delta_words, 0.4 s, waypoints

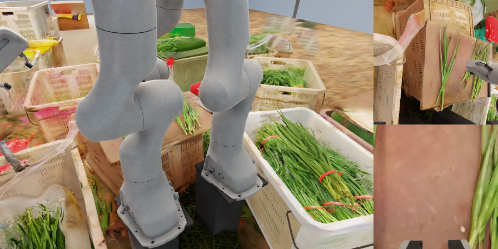R -185 527 921, 0 100 0, 98 0 17, 20. L -518 259 673, 47 82 33, 67 -57 48, 78. Camera 603, 0 55 84, 100 0 0

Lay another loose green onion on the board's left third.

R right 67 up 6 away 59 cw 12 open 1 L right 0
